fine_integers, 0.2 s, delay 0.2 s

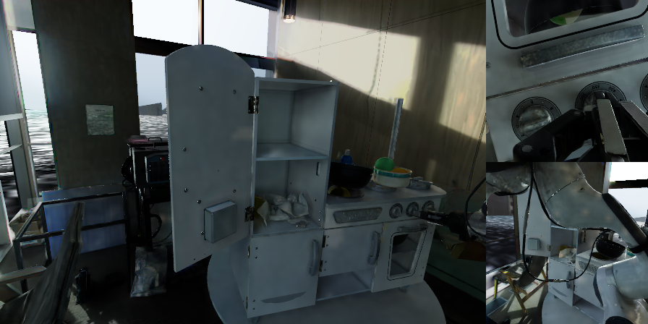R 465 -425 393, 96 -17 -23, 22 94 24, 9. Camera 56 496 746, 87 -45 -22, -45 -89 3
46539,-42515,39302,3806,17625,565,852

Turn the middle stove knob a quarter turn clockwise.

46563,-41932,39465,7603,16015,5894,21
